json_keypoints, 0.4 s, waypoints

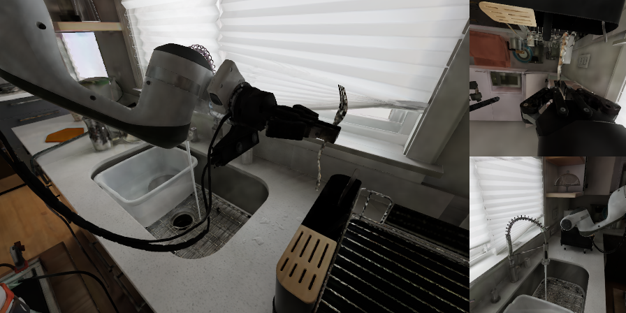R 527 -416 339, 8 -99 -9, 99 9 -6, 9. Camera 207 -498 479, 64 57 -52, 66 -76 -2
{"arm": {"points": [517.6, -296.9, 350.3, 512.5, -417.3, 340.0, 541.7, -414.8, 338.1]}}

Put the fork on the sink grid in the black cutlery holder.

{"arm": {"points": [525.0, -316.1, 344.0, 520.0, -436.3, 338.4, 540.0, -435.5, 337.8]}}
